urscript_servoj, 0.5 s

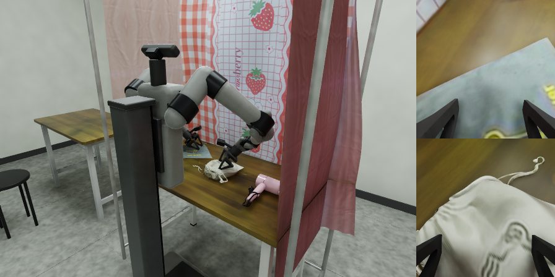R joints -40 42 -66 -87 3 -18 -65, 338 -38 63, -39 56 -72, 81 59 2, 90. L joints -27 44 -34 -57 21 -14 -58, 509 264 34, 29 -70 -65, -92 -39 1, 63. Camera -639 -755 651, 73 60 -34, 64 -77 0
servoj([-0.7011, 0.7278, -1.1454, -1.5118, 0.0569, -0.3160, -1.1427]) # right
rq_move(1) # right
servoj([-0.4702, 0.7641, -0.5977, -1.0007, 0.3580, -0.2373, -1.0102]) # left
rq_move(76) # left

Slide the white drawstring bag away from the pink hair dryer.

servoj([-0.6767, 0.7426, -1.1884, -1.6114, 0.0114, -0.2483, -1.1178]) # right
rq_move(77) # left
